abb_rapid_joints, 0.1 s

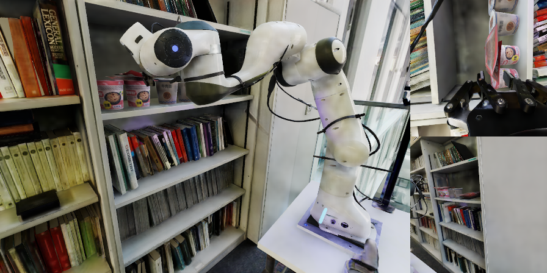R joints 17 24 59 -84 -105 84 9, 536 485 612, 93 -35 -7, -7 3 -100, 48. Camera -110 861 601, 66 -69 -31, -72 -69 1
MoveAbsJ [17.5,23.7,58.9,-84.1,-105.3,84.0,8.8], vmax, fine, tool0;
g_MoveTo 48.0;

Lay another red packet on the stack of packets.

MoveAbsJ [18.5,25.2,58.5,-82.4,-105.7,82.4,8.1], vmax, fine, tool0;
g_MoveTo 48.1;
